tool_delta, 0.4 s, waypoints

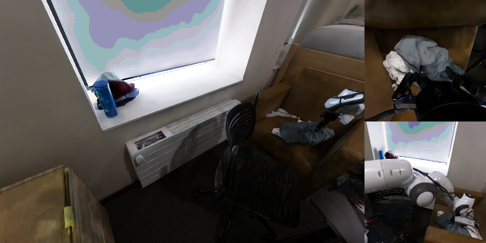R 1094 780 832, -1 100 0, -86 -1 -50, 76. Camera 570, 1 66 76, 100 -2 0

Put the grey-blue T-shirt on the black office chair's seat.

R496496511499498500455
